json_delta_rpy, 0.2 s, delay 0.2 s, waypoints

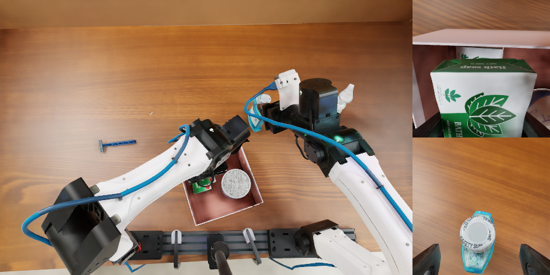R 347 -148 189, 68 26 -68, 36 -93 1, 64. L 190 37 101, -1 9 -100, 30 -95 -9, 50. Camera 64 29 787, 30 -1 -95, -1 -100 0

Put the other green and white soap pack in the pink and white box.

{"right": {"position": {"x": 22.9, "y": 10.1, "z": -31.8}, "rotation": {"roll": -0.2, "pitch": 2.1, "yaw": 0.1}, "grip": 0.66}, "left": {"position": {"x": -4.2, "y": 5.6, "z": -45.9}, "rotation": {"roll": 2.0, "pitch": 1.8, "yaw": 0.5}, "grip": 0.38}}
